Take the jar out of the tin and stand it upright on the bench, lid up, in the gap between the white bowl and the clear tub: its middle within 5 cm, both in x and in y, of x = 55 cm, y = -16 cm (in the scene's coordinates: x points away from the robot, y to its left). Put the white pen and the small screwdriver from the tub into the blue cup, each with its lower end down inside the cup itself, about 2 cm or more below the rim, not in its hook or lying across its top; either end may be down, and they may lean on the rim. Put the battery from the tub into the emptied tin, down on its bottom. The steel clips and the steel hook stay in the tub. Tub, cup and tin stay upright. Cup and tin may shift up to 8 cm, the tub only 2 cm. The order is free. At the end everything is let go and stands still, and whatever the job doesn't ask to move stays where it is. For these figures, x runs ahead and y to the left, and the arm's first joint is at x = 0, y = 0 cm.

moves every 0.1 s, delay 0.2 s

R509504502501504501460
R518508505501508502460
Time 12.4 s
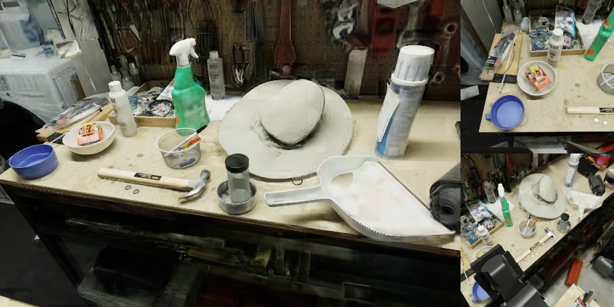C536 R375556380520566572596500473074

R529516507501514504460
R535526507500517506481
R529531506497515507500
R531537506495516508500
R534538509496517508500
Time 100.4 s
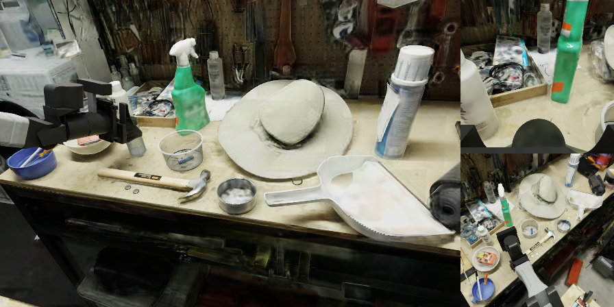C536 R425601423548533581586500449046

R500501500499500500526
R504491504503500498506
R505489505503500498500
R504492503
R504492503
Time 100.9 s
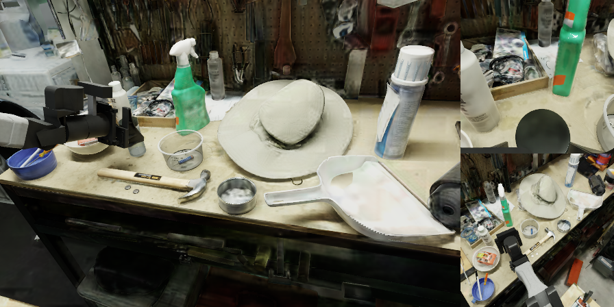C536 R424604422547537580586500449074

R500482496501503500500
R496472488499505501500
R490453477498509503500
R486427472500512502500
R492425484506510498460
R512435487507512498460
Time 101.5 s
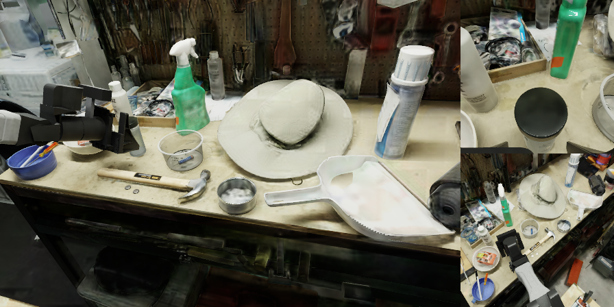C536 R419604413547552571584498446074

R526461480501515502462
R530480475497515504484
R541485475498516503500
R546490478498516503500
R548497480496516504500
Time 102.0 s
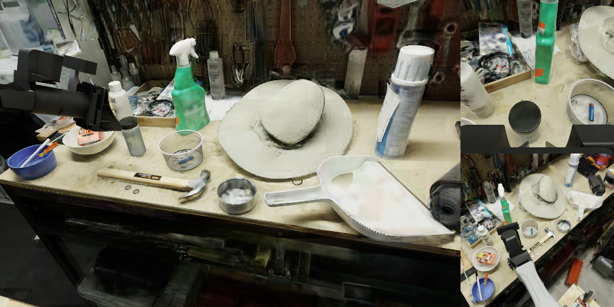C536 R425588407556552565577498436021

R536503486497512504500
R534504487497511504500
R531502487497510504500
R533499487498511503500
R531499487499510502500
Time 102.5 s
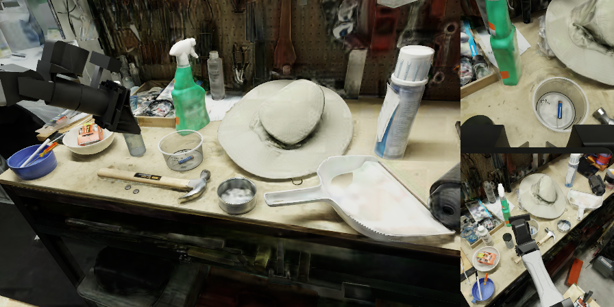C536 R438589401560560553568497426021

R526499489499509502500
R518500493499507501500
R516500494500506501500
R514500494499506501500
R516500492499507502500
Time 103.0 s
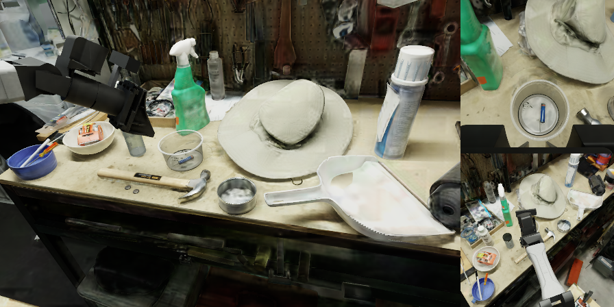C536 R446589398562563547563496422021

R517500492500507501500
R516501492500507501500
R515501492500506501500
R514501493500506501500
R511501495500505501500
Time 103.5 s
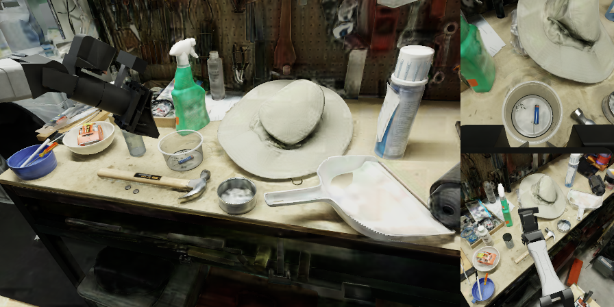C536 R449589396563564544560495420021

R509500496500505501500
R507500496500504501500
R507500496501504500500
R507500496501504500500
R507501496501504500500
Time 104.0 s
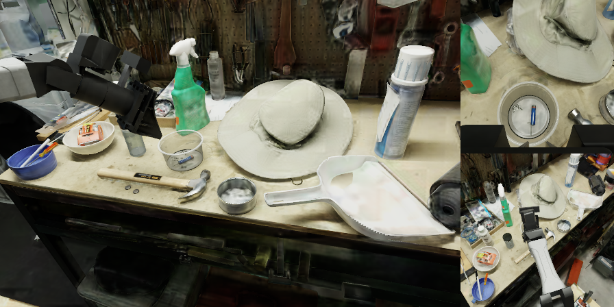C536 R450589395563565542559495420021

R506500497501504500500
R505500498
R503500500
hold
hold
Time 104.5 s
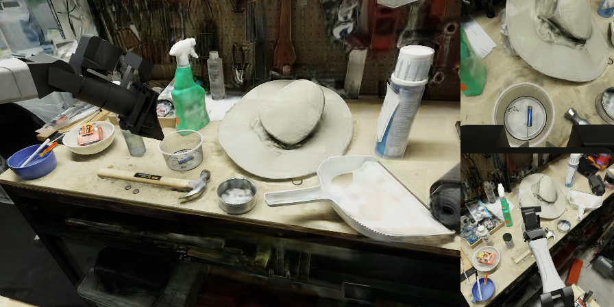C536 R452590394564565540556495418021

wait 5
R507506508498497500500
R514511515496494499500
R519520521493491500500
R520527523491487500500
R516523520492488500500
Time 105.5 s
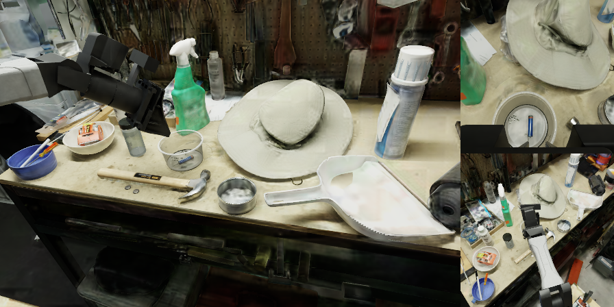C536 R457591399565564540557493418021

R514523518493488500500
R513522519493488500500
R509515515495490500500
R503521509495492502500
R500524504495494503500
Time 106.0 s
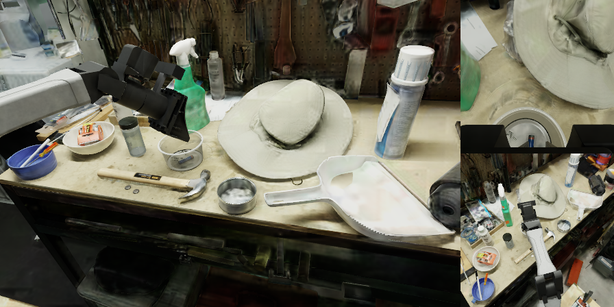C536 R465600406561568541565487425021

R499519503496495503500
R498520502496495503500
R497519501497496503500
R497517501497496503500
R496515500497496503500
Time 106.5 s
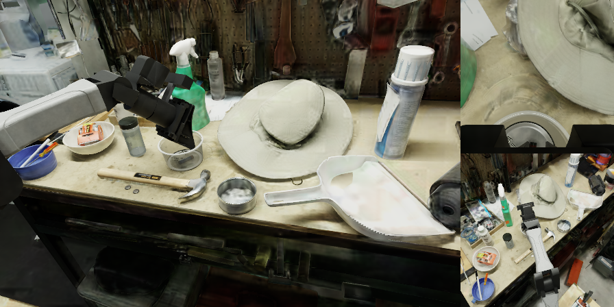C536 R466608408558571540568485428021

R495518500496497503500
R495517500496497503500
R495516499497497503500
R495517500497497503500
R494517500497497504500
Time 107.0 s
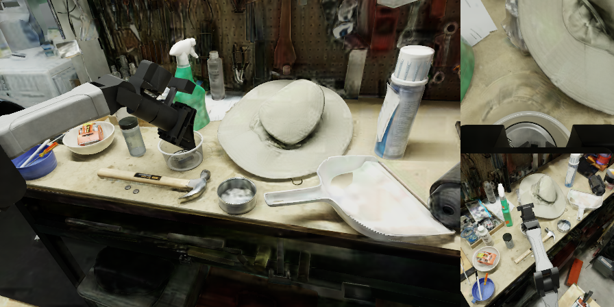C536 R466611408557572539568485428021

R493519498496497504500
R494518499496497504500
R494515499496497503500
R494514499497497503500
R495510500498497503500
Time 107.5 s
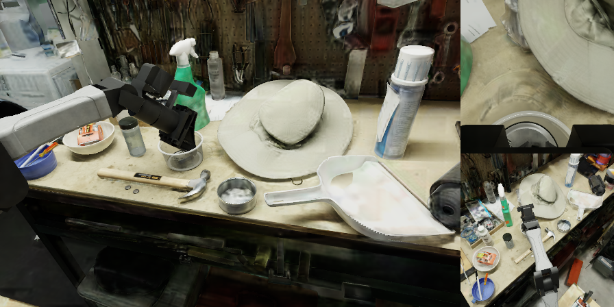C536 R466612408556573539568485428021

R494508500498497503500
R494508500498497502500
R496506501499497501500
R497505500499498501500
R496501498
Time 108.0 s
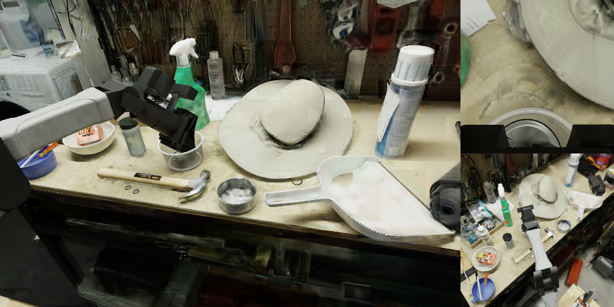C536 R466615408555574539569485429021

R496501499
R496501499
R496501499499499502479
R496501499499499502479
R499500497499500500491
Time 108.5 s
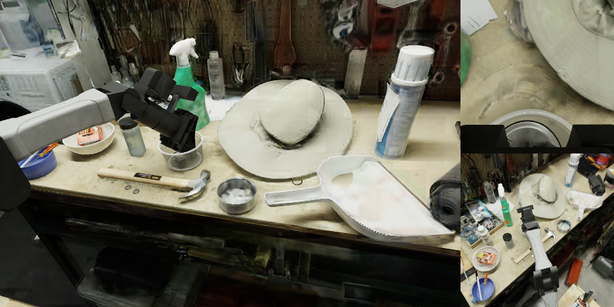C536 R465615409553574540571487431009

R501500498499501499492
R500500498499501500492
R503496501501501498492
R506491504503501496492
R507482505504501495492
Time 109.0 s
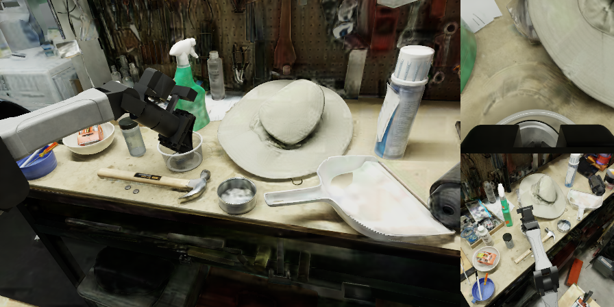C536 R464615408553575540571487431008

R506473504505501494492
R506459504507501492492
R506445503509501491492
R504422502512501488492
R504425502511501488492
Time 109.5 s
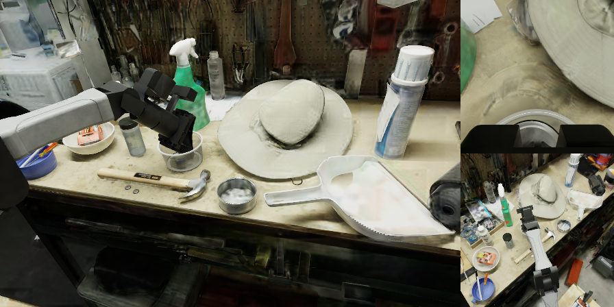C536 R465615408553575540571486431008

R503412500513501486492
R501408496514501486492
R501427496511501489492
R501423493512502488492
R509441481511504491492
